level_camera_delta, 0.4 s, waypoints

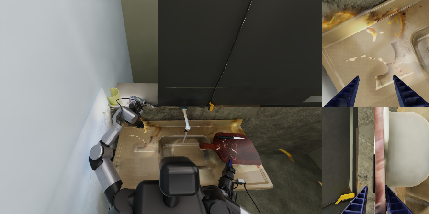R 555 978 364, 55 4 83, -3 100 -2, 30. L -157 883 595, 14 93 35, 93 0 -38, 59. Camera 1216, 2 73 68, 100 -3 0

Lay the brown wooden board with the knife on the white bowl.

R467502449500500501508 L500500500500500500501
